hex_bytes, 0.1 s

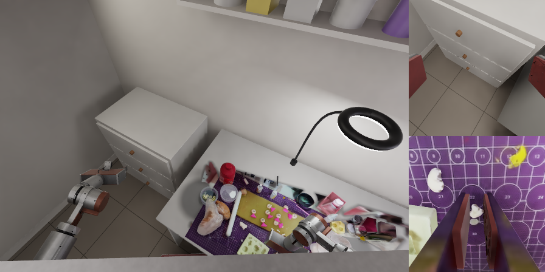R 331 1034 162, 0 100 0, 86 0 -52, 10. L -430 817 477, -2 69 72, 100 1 1, 84. Base. Camera 1053, -1 77 64, 100 1 0

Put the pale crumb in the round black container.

8837FE73182989D805FFF800800800800800800000800800800
